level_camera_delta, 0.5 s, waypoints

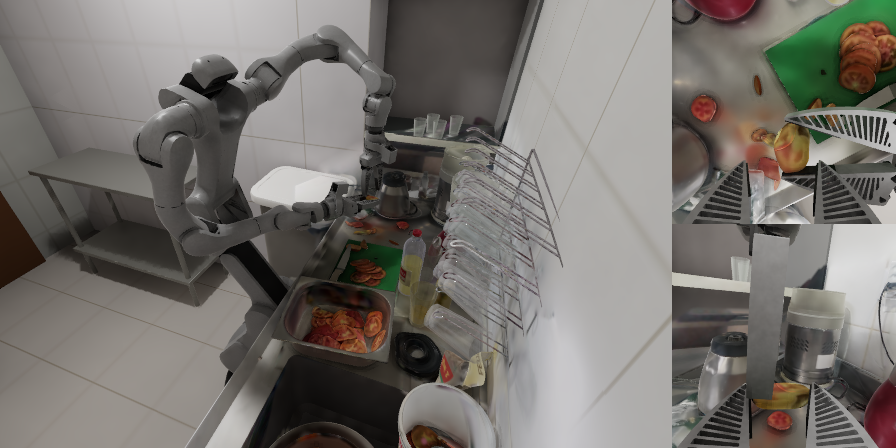R 143 661 1141, 77 17 61, 63 -10 -77, 58. L 143 631 1166, 0 100 1, -74 1 -67, 67. Camera 878, 0 56 83, 100 0 0

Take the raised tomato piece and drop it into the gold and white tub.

R505504428502512501497 L506489512500498500503
